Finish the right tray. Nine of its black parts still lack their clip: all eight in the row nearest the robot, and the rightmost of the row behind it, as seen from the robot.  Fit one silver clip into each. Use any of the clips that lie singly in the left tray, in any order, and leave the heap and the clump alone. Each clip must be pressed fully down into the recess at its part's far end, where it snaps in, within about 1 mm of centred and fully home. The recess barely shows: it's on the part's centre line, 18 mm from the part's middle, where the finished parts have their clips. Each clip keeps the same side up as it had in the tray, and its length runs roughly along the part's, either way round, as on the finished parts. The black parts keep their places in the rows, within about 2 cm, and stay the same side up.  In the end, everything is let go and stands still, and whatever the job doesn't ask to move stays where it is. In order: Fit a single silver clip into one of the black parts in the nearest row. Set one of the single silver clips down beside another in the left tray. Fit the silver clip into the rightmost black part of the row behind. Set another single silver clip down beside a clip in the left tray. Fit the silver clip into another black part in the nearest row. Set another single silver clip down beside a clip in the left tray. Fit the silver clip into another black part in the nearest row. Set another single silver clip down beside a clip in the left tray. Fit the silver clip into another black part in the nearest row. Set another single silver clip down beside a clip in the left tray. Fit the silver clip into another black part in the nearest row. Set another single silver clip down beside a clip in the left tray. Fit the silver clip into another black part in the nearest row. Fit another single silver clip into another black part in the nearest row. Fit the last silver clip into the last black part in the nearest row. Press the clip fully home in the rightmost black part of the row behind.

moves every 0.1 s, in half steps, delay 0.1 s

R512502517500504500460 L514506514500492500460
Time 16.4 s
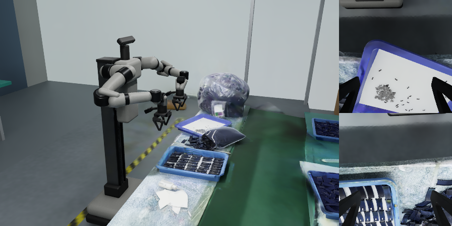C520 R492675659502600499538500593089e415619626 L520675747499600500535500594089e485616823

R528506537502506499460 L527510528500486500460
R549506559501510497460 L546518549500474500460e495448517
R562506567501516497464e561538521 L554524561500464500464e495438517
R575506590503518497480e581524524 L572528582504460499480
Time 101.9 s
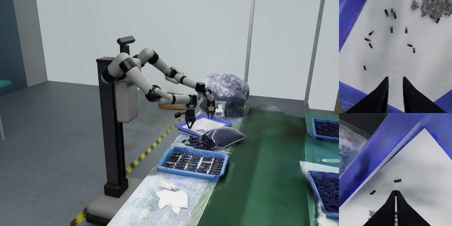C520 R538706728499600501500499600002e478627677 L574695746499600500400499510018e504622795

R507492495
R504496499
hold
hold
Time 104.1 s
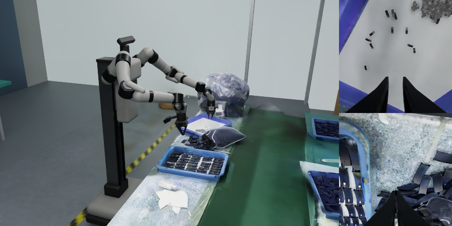C520 R521687654510599496522502598002e443608631 L574694746499600500400499510018e504620795

R457512386500508500500
R452518385501508502500 L500510487
R460516383502508499500 L499518475
R461530391500510500500 L498526454
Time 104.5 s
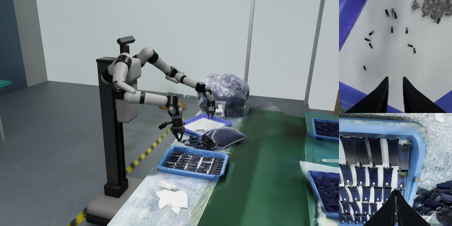C520 R516687634513599495526501597002e436608628 L574695746499600500400499509018e505621794

R461548410500510500500 L499532439
R468564448503506501500 L498534441
R475570471503506503500 L497534450
R488556490 L497528469
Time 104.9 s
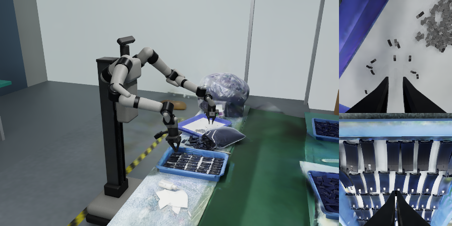C520 R511695617514599493532502595002e432611627 L575701736499600500400499509018e506624786

R497540503e498534507 L498524482
R500520506e497524503 L497516492
R494512506 L497508497
R492510507 L499502496
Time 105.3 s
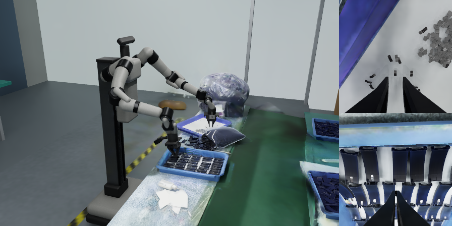C520 R511700615515599493534502594002e432616628 L574705734499600500400499509018e506626782

R494508506 L501502496
R494508506 L501502496
R495506504 L501502496
hold
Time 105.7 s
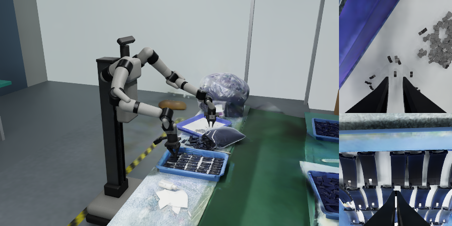C520 R510701616514599494533501594002e432617628 L574705733499600500400499509018e506627782

hold
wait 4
R501504502 L498502501
R501508504 L499506503
R502510506 L497508503
